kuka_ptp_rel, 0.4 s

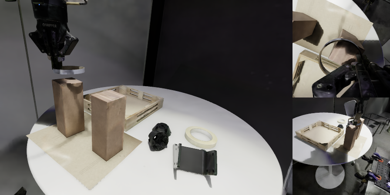R joints -8 -25 14 -137 5 114 -19, 418 56 218, 0 -2 -100, -38 92 -1, 3. Camera 181 -375 313, 82 45 -36, 51 -85 12

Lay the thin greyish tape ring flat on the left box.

PTP_REL {A1 0.25, A2 0.03, A3 0.06, A4 -1.62, A5 -0.01, A6 1.64, A7 0.55}
GRIP(0.2)
